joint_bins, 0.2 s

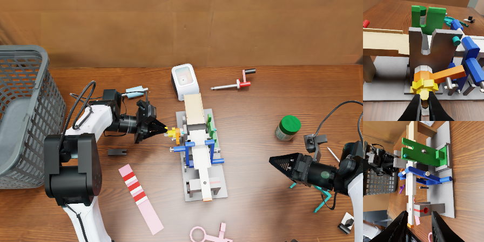R joints -30 73 49 -65 -63 -16, 249 -220 200, 47 75 -46, 3 -54 -84, 26. L joints 2 122 84 -50 69 79, 396 99 128, 3 -93 -36, -99 -8 14, 8. Camera 20 36 866, 48 0 -88, -2 -100 -1

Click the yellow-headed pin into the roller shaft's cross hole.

128 128 128 128 128 128 70 128 130 128 129 127 130 0
